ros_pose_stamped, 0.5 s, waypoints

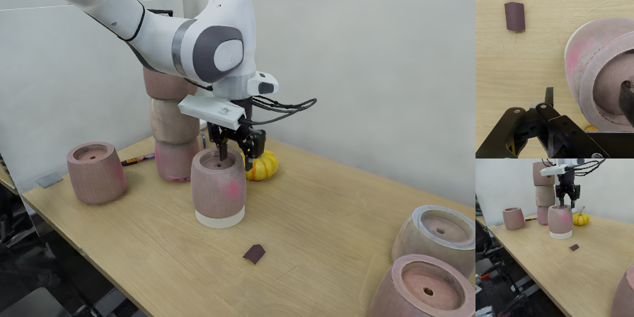R 562 -7 173, 2 0 -100, 1 100 0, 68. Camera 76 -368 556, 69 50 -52, 59 -81 0
pose: {position: {x: 0.5618, y: -0.0074, z: 0.1734}, orientation: {x: 0.003, y: 1.000, z: -0.001, w: 0.011}}
gripper: {position: 0.0683}

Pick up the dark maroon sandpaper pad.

pose: {position: {x: 0.5298, y: -0.0510, z: 0.2086}, orientation: {x: 0.004, y: 1.000, z: -0.001, w: -0.008}}
gripper: {position: 0.0678}
